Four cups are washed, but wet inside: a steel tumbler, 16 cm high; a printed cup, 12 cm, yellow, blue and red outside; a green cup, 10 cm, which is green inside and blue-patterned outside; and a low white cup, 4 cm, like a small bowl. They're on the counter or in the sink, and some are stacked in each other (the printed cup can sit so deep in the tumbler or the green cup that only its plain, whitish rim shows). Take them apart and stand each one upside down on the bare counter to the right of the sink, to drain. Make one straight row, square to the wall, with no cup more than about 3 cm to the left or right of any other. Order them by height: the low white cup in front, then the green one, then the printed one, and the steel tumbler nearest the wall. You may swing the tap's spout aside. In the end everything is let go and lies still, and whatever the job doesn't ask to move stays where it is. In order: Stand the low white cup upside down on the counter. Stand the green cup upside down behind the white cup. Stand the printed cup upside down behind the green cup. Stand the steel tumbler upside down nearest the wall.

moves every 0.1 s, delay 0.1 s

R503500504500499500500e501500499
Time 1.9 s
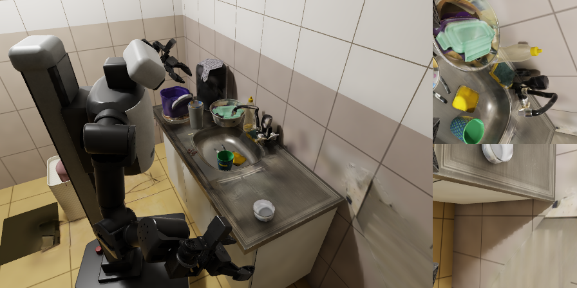C537 R530691360570559541551499414093e425683381 L465656604577558474467502405093e370654561

R512501515499495499500e506499497
R523501531499490499500e512498494
R532502547499485499500e518497491
R535504560497481498500e521496489
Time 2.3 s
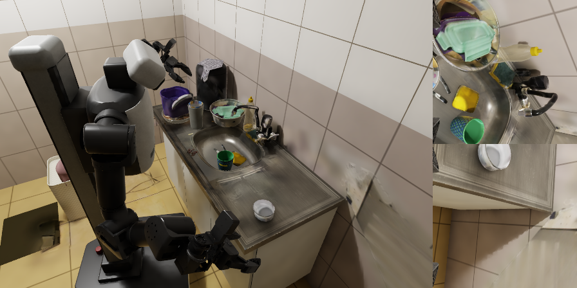C537 R538692371565559548561498421093e429683379 L465656604577558474467502405093e370654561

R533508569496479499500e523495488
R528513576496478500500e525493487
R521518577495477500500e525492487
R512524574494477502500e524491488
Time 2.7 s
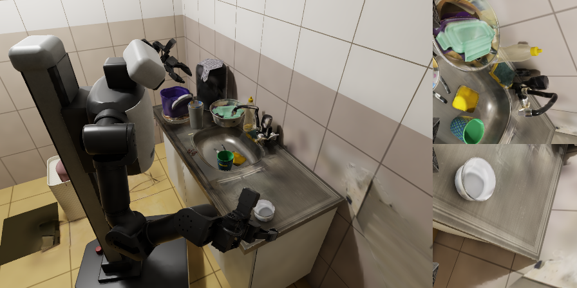C537 R549696400549561562582492443093e438680374 L465656604577558474467502405093e370654561

R503529567493479503500e523491488
R497531558493482503500e519491489
R491532546494484503500e515491490
R489529534494487503500e512492491
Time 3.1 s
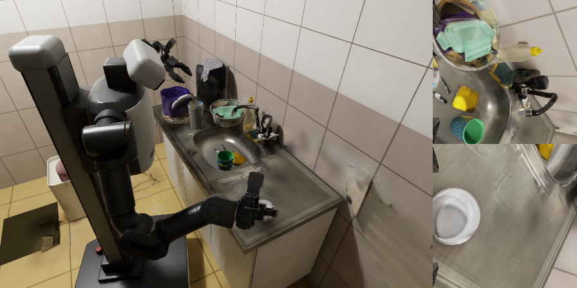C537 R547710425528569567595492469093e446677370 L465656604577558474467502405093e370654561

R490524522495491503500e509494493
R494515513497495501500e506496496
R498506504e502498498
hold
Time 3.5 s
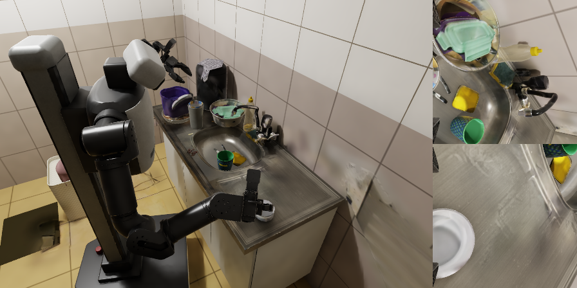C537 R545715430522572566597492475093e448675368 L465656604577558474467502405093e370654561

hold
hold
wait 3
R498503501500500500460
R495506501500500500460
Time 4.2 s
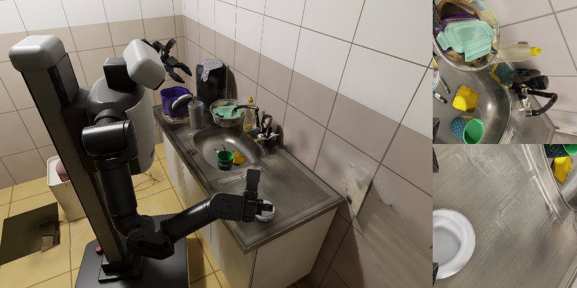C537 R545715430523572565597492475088e448675368 L465656604577558474467502405093e370654561

R496511504500500501460
R499514507500500501461
R501513507500500500476
R503512507500500500486
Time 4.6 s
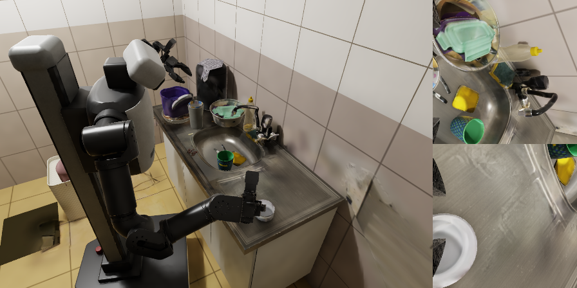C537 R544720432522572565597492476037e447676369 L465656604577558474467502405093e370654561

R503513507500500500495
R503512507
R502510506
R502509506
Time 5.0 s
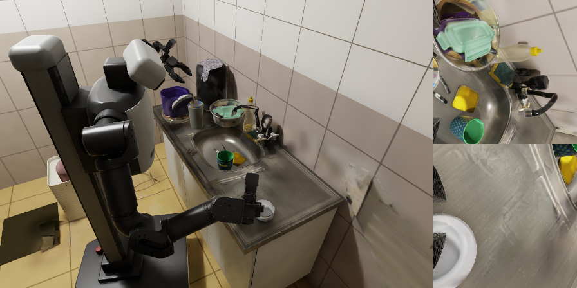C537 R545724434522572565597492476033e448676371 L465656604577558474467502405093e370654561

R502506504500500500467
R501502501500500500467
R501500500500500500476
R501500500500500500494
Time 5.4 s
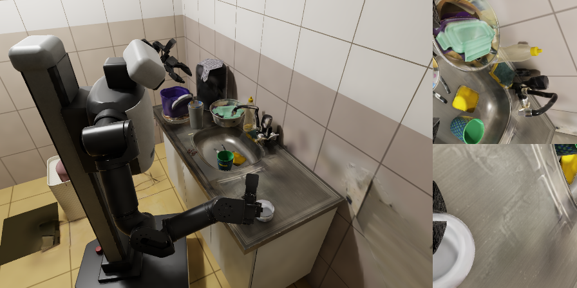C537 R545725435522572566597492476007e448677372 L465656604577558474467502405093e370654561

R500501500500500500494
R500501500500500500494
R500494500
R500487500
R501476500
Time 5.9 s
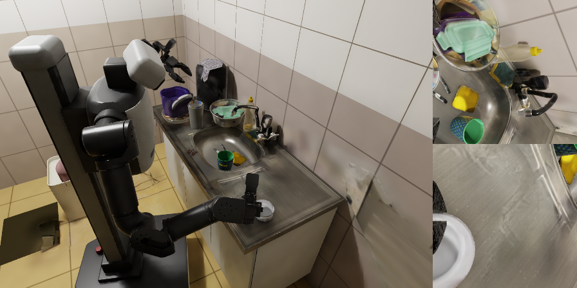C537 R545724435521572566597493476006e449676371 L465656604577558474467502405093e370654561

R502470499
R503467499
R502468499
R503479499
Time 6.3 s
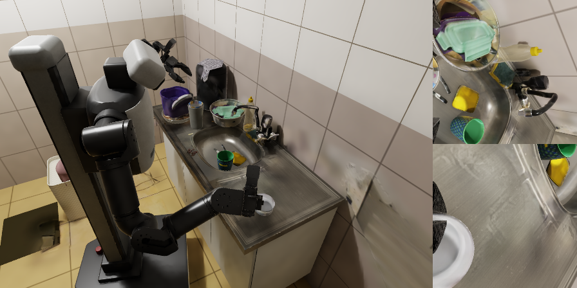C537 R545712435521572566597493476005e450675370 L465656604577558474467502405093e370654561

R502491500
R501499499
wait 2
R499499502501500500495e500500500
R496499508503500502495e500501501
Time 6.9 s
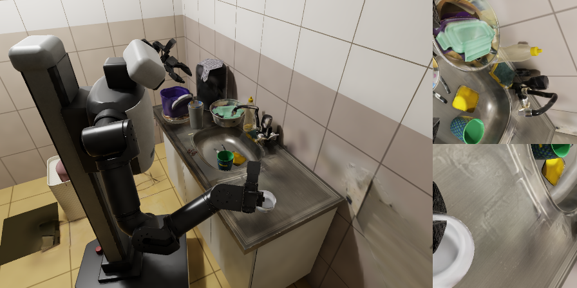C537 R545710436522572566597492476005e451675370 L465656604577558474467502405093e370654561

R492500517507499503495e499502503
R487500527510498504495e497504506
R483501534513497507495e496505508
R479498540517497508495e496505509
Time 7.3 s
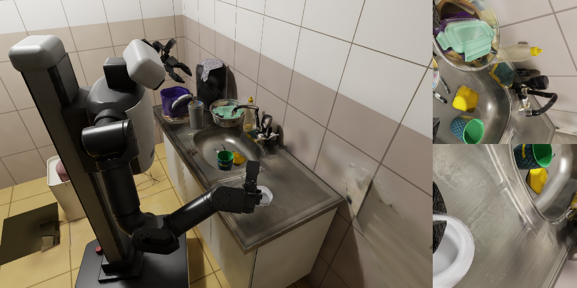C537 R539709447514561578598504479005e450676372 L465656604577558474467502405093e370654561

R478494543519498509495e494506510
R476490545520498511495e493507511
R476484546522499512495e493507512
R477479545524500512495e492507512
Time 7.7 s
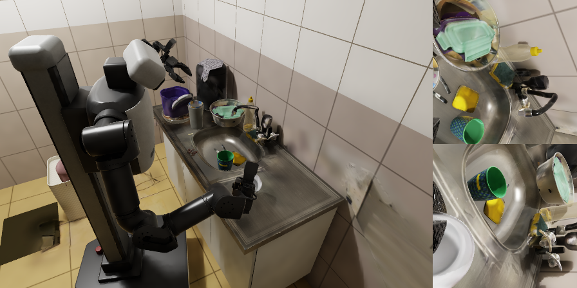C537 R531704463506540591596522484005e448678376 L465656604577558474467502405093e370654561

R478476542525500513495e491507513
R481473538525501515495e491507514
R486469533524502515495e491506514
R490467528524503516495e491506514
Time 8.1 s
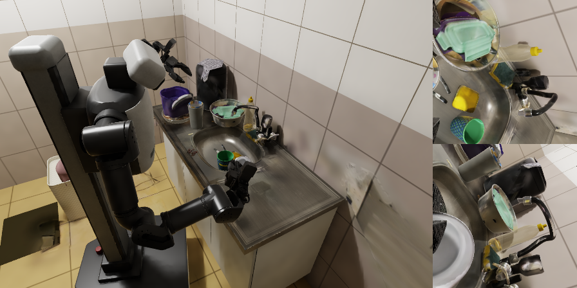C537 R524691479502506600589545495005e444681381 L465656604577558474467502405093e370654561

R494467522524503516495e491505513
R497469516523503516495e491505513
R501472511521504516495e491504513
R504475507519504516495e491504512
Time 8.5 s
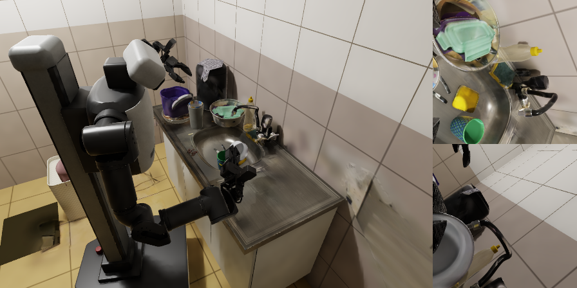C537 R523677486510474596577564509005e441683386 L465656604577558474467502405093e370654561

R506479504518503515495e492503511
R507483501516503514495e493503510
R507488500513503513495e493502508
R507491499510503510495e494502506
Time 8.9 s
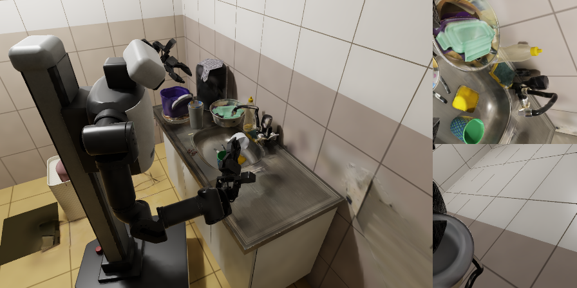C537 R526669486521456587563574522005e439684390 L465656604577558474467502405093e370654561

R505494499507502507495e496501505
R503497499505501504495e498501504
R501500500502500502495e499500502
hold
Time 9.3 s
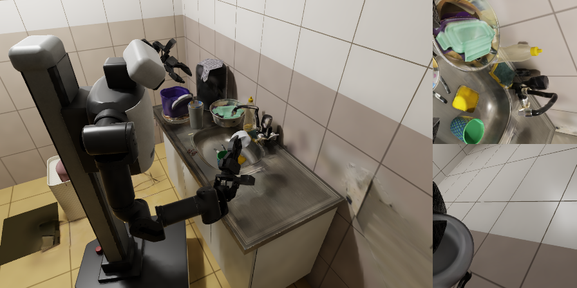C537 R527667486526452584559577526005e438684391 L465656604577558474467502405093e370654561

hold
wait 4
L502503498e500501499
L509511491497501498500e501505497
L520521480493503497500e502510493
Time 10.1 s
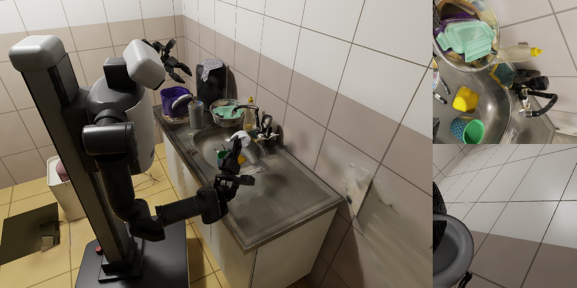C537 R527667486526452584558577526005e438684391 L468659601578556472467500406093e370656559

L529531469489504495500e504514490
L537537457485504493500e505518486
L542541445481504493500e507522482
L547538434478504492500e509524479
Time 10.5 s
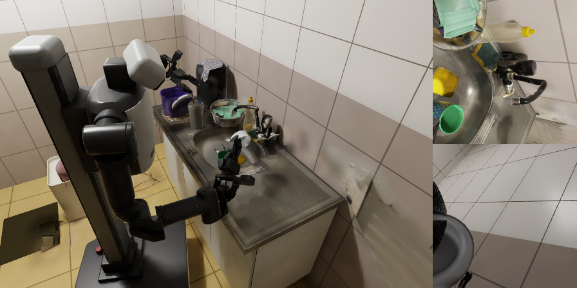C537 R527667486526452584558577526005e438684391 L484672584582539458461484409093e373662553

L550533424475503491500e511525476
L550527417472502491500e512525473
L550519411469501492500e513525470
L547511409467500495500e514524469
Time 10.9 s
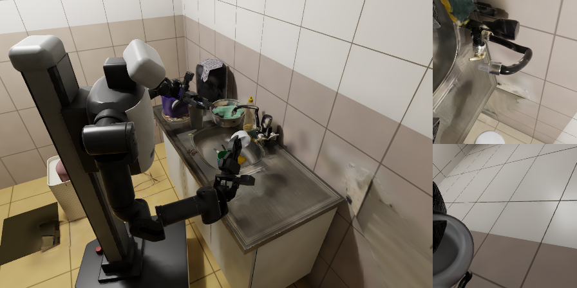C537 R527667486526452584558577526005e438684391 L503680556585513449457459419093e377671545

L543503409467499497500e515522468
L538497411468500499500e515519468
L532493415469501502500e515516470
L527490423472502504500e514513473
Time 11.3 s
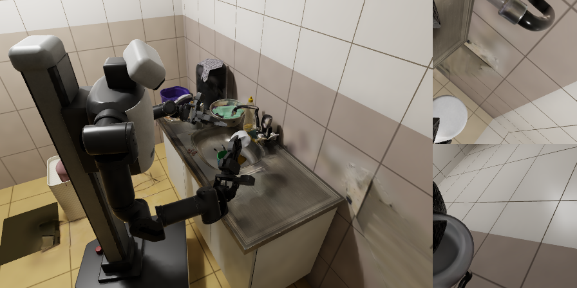C537 R527667486526452584558577526005e438684391 L519680522586488451458428445093e382678533

L520489432476503504500e513511475
L515490443480503504500e511508479
L510493457485502504500e507505484
L506495474491502503500e505503491
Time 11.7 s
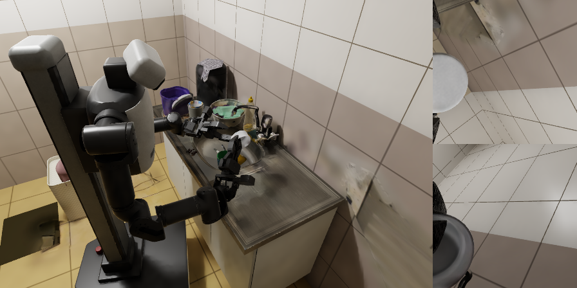C537 R527667486526452584558577526005e438684391 L526676500586479453462413469093e386682525

L502497489496501501500e502501496
L501499498
hold
hold
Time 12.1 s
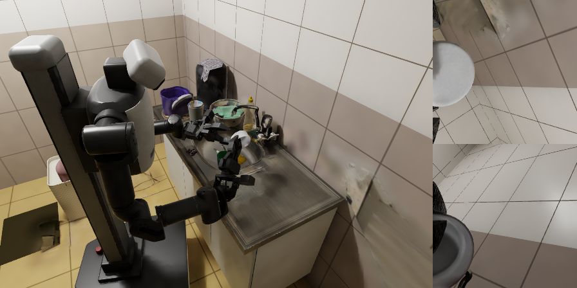C537 R527667486526452584558577526005e438684391 L527675497586478453462412473093e387682523

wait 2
L504497497505497502500
L509494494510494503500
L505491494506496501500e497497511
Re506497485 L505494492e501497518
Re508496482 L507502489
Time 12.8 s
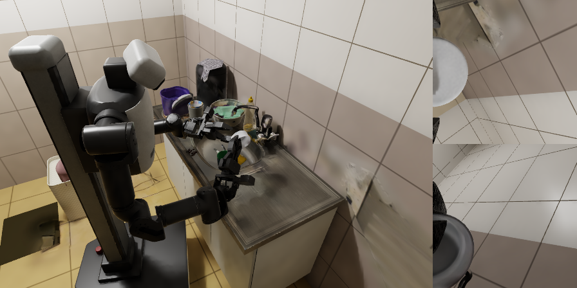C537 R528666486527451583558577527005e438684390 L530674496589484457467413463093e387682524

R498502502 L509501487
L510500491e510500512
R501499499 L509500491e510499515
Re506497488 L504501493501501500460
